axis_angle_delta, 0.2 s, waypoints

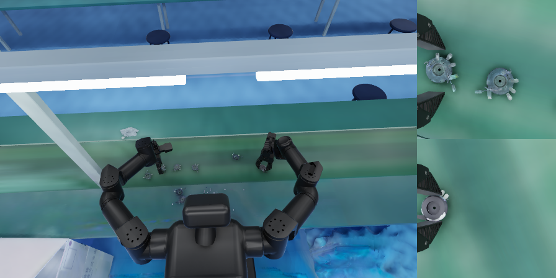R 504 -352 25, -1 2 -100, -40 -92 -2, 41. L 531 291 19, -1 -2 -100, -97 -26 1, 64. Camera -160 -26 1324, 57 0 -82, -3 -100 -3

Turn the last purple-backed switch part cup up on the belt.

right position: 0.0 1.5 3.0; rotation: 0.98 -0.09 0.18 8.7; gripper: 2.8
left position: 0.0 -1.1 2.9; rotation: -0.99 -0.03 -0.13 8.2; gripper: 6.6
